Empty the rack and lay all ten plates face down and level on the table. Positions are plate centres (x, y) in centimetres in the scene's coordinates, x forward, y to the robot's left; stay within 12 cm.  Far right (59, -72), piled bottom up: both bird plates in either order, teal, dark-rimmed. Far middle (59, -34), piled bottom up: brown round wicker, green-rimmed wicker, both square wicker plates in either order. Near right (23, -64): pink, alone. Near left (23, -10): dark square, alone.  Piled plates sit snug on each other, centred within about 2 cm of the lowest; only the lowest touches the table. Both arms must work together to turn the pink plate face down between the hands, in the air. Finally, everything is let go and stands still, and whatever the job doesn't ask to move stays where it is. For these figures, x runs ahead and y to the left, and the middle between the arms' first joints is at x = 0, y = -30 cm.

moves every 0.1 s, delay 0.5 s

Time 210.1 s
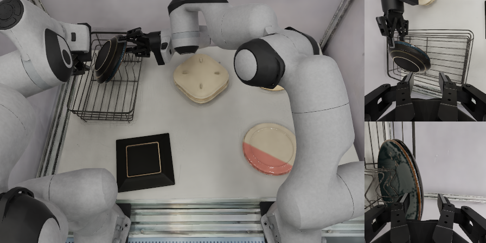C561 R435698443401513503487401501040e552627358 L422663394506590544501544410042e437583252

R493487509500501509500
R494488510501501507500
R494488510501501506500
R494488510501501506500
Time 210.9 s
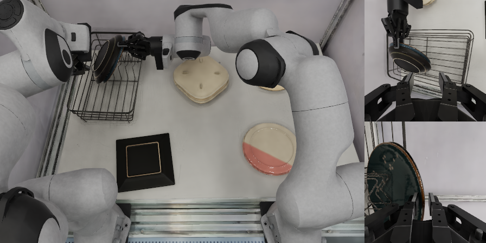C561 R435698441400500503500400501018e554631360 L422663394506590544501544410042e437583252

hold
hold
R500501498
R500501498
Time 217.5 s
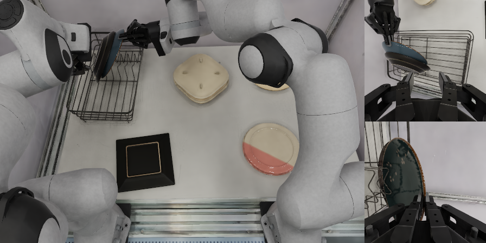C561 R437689443402521504479402501004e553619355 L422663394506590544501544410042e437583252

R512495499500500508496
R516494497500499511496
R520490495500499513496
R522488493499498514496
R523481491499498513496
R524476490499498511496
R526471488499499507496
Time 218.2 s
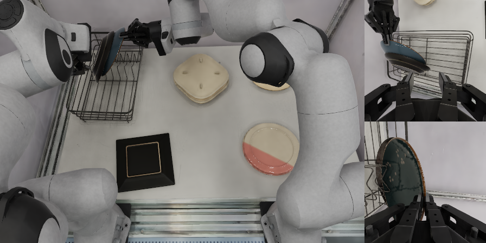C561 R438688445402517505483401501004e555619356 L422663394506590544501544410042e437583252

R529467486499499503496
R537466484
R543465482
R554471480498498498496
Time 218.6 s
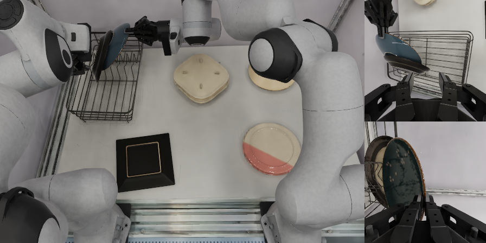C561 R444684446400503505497400500004e560619357 L422663394506590544501544410042e437583252

R563479479497498498496
R571490478496500498496
R575499476496502497496
R579507474496507497496
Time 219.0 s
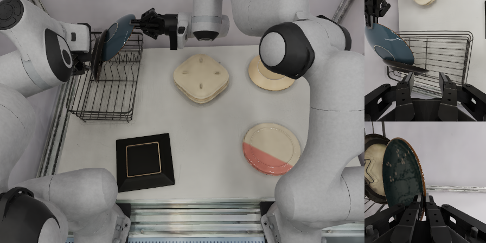C561 R451675447400497505503400498004e566615356 L422663394506590544501544410042e437583252

R580511471497511497496
R582514469497516498496
R584516466498519498496
R586517465498522498496
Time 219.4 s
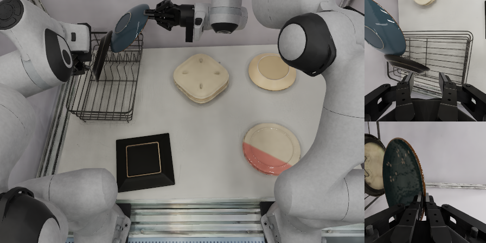C561 R469666447400495507504400498004e574605351 L422663394506590544501544410042e437583252

R587517464498523499496
R587516464498523499496
R587515465498523500496
R587514466499523500496
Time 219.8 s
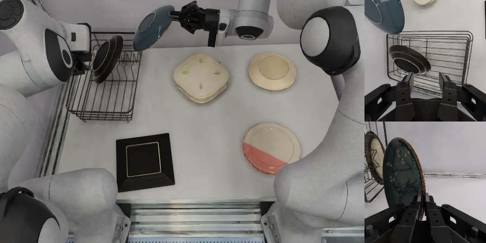C561 R488668446402495519504400498004e581598344 L422663394506590544501544410042e437583252

R587512467499523500496
R586512468500523501496
R585510468500524501496
R584510468500524502496
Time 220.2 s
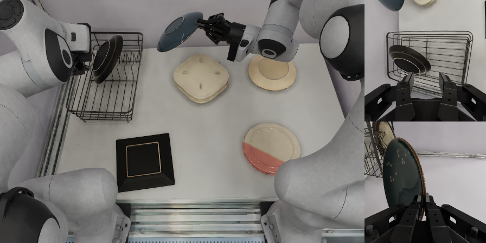C561 R512674442409495542504400497004e586590335 L422663394506590544501544410042e437583252

R584509468500524502496
R583509467501524502496
R583508468501524502496
R582508468501524502496
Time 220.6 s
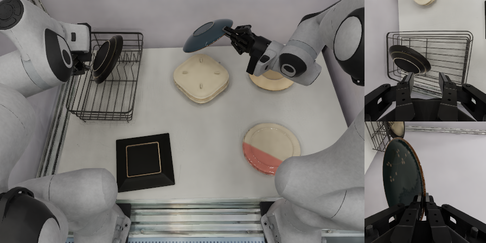C561 R536679437422495562503400496004e589585327 L422663394506590544501544410042e437583252

R581507468501524502496
R575508469501522502496
R569510470502520502496
R549516474502515502496
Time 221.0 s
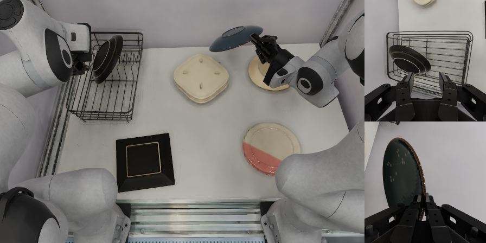C561 R561684433440494580503400495004e592584323 L422663394506590544501544410042e437583252

R531524478501510502496
R514526483501505502496
R504525487501502502496
R502516489
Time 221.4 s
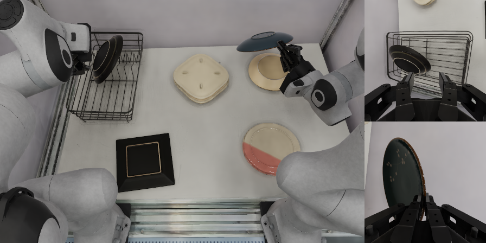C561 R587689428463494593502400494004e597584322 L422663394506590544501544410042e437583252

R503508491
R504501492
R504498492
R504497491
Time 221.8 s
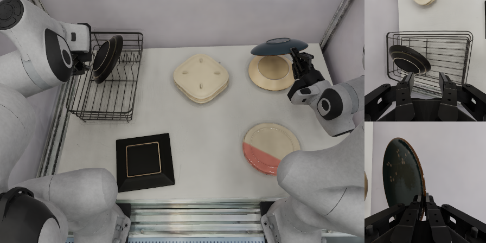C561 R594695425471493595502400493004e601586324 L422663394506590544501544410042e437583252

R503498490
R499499491
R496500492
R494499495
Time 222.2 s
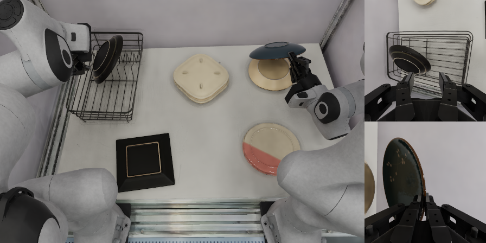C561 R594698425471493595502400493004e603589327 L422663394506590544501544410042e437583252

R494498497
R497497499
R499497500
R501497500
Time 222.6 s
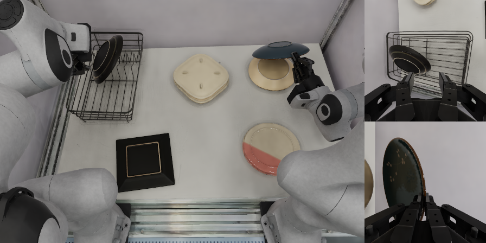C561 R597698424473492596502400492004e603589327 L422663394506590544501544410042e437583252

R502497500
R501497500
R501498500
hold
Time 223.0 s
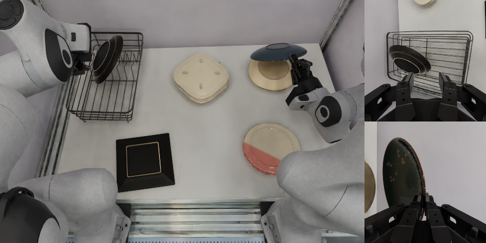C561 R595698423472492596503400492004e603589327 L422663394506590544501544410042e437583252

hold
hold
hold
hold
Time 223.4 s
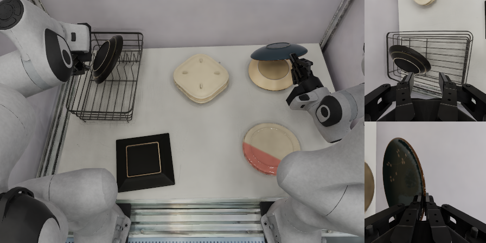C561 R595698423471491595503400492004e603588327 L422663394506590544501544410042e437583252

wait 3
R501507501
R501512501500500499496
R502519502500499498496
R502526503
R502528504
R502528506
R501524507502500497496
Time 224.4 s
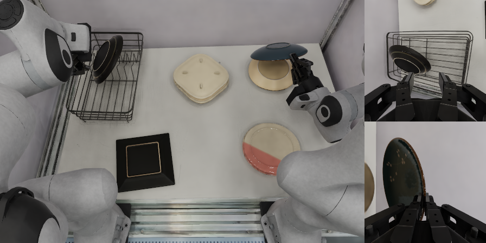C561 R595697423471492595503400492004e603588327 L422663394506590544501544410042e437583252

R501520507503500498496
R501515507503500498496
R501512506503500498496
R501513503502500498514
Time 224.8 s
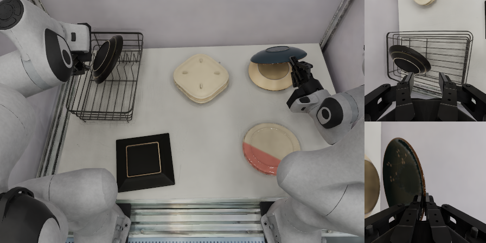C561 R595701422470494595503400494004e604590328 L422663394506590544501544410042e437583252

R501514500501500498505
R502517497501500498510
R503520495
R503523493499500498509
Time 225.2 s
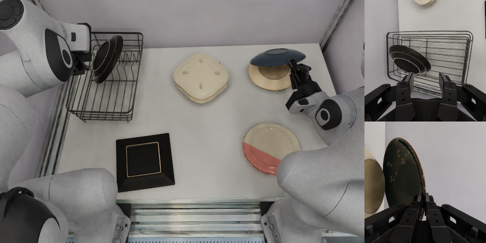C561 R595704422470494595502400494004e606592331 L422663394506590544501544410042e437583252

R503526491498501498505
R502528491498501497509
R502529490498501497505
R501531490497501497510
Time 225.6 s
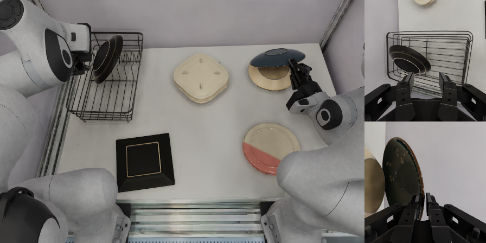C561 R596704422470494595502400494012e606592331 L422663394506590544501544410042e437583252

R501532490497501497505
R501533491497500497510
R500534492496500497505
R500534494496500497510
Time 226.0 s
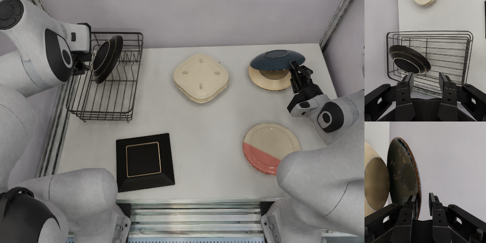C561 R597707420470495595501400496021e607593332 L422663394506590544501544410042e437583252

R500535496496500497505
R500535498496500497510
R500536499496500497505
R500536501496500497508
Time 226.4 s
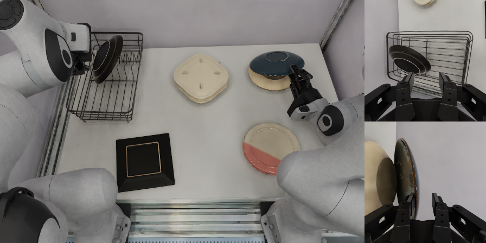C561 R597712418470498595500400498032e608595333 L422663394506590544501544410042e437583252

R500536502496500496500
R499535503492500495500
R499535503489499494500
R498532504488500494500
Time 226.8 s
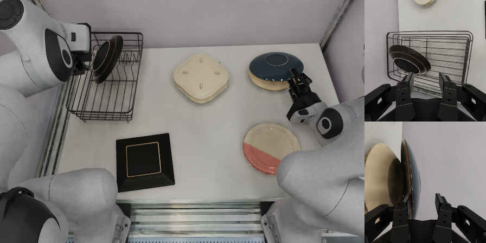C561 R597716416470501595500400501042e610597335 L422663394506590544501544410042e437583252

R498527504489500495500
R499522500489501496500
R501518495489501496500
R504517490488502496500
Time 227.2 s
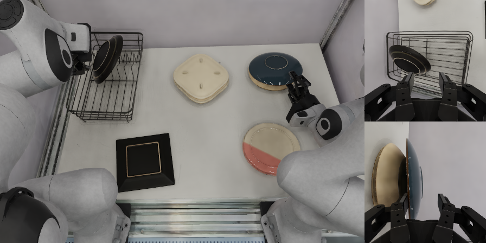C561 R598721416470505595499400505048e611599337 L422663394506590544501544410042e437583252

R505516485487502496500
R505515482487503496500
R504514481488503496500
R502511485491502497500
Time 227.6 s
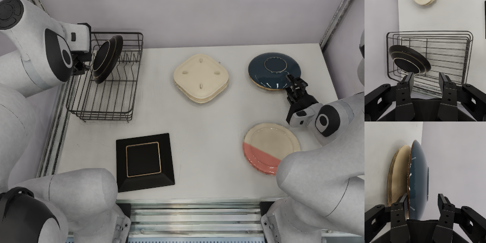C561 R597727416469516594494401514048e609598337 L422663394506590544501544410042e437583252

R500509489494502498500
R499510493495502499500
R498513494496502499500
R498514494496502499500
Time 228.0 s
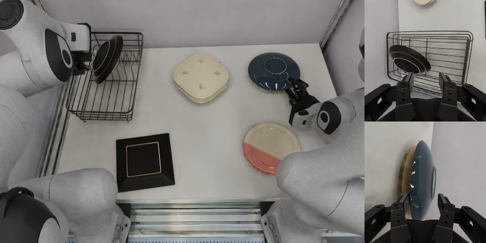C561 R599729414469526591490404524048e607596335 L422663394506590544501544410042e437583252

R498515495496502499500
R498513496497501499500
R498510498
R500508499
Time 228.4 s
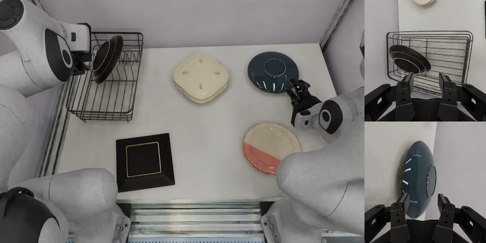C561 R600728412470529591489404527048e605593333 L422663394506590544501544410042e437583252

R501506500
R501505500
R501504501
R501502502
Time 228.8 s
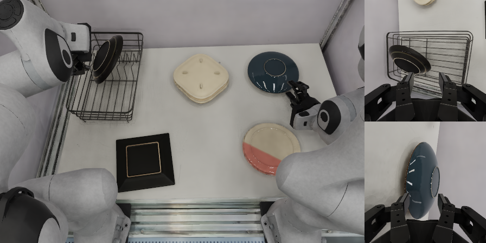C561 R599730411471532590489405530048e605593333 L422663394506590544501544410042e437583252

R501500503
R502499504
R501499503
R501499502
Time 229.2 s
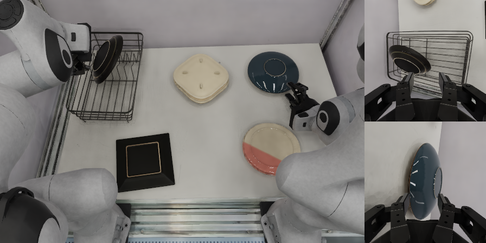C561 R599731410471533590489406531048e605594334 L422663394506590544501544410042e437583252

hold
hold
hold
R499500500498500500500
